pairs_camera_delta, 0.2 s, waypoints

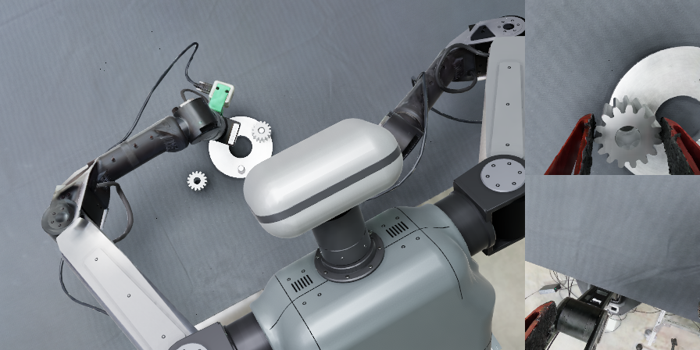R 180 32 1279, -20 40 89, 73 -55 41, 92. L -95 -95 1373, 8 -2 100, 94 32 -7, 42. Camera 1368, 0 -23 -97

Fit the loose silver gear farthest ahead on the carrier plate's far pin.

L: position x=+0 y=+0 z=+1 rotation rx=+0.0 ry=-0.2 rz=+0.1 grip=-42
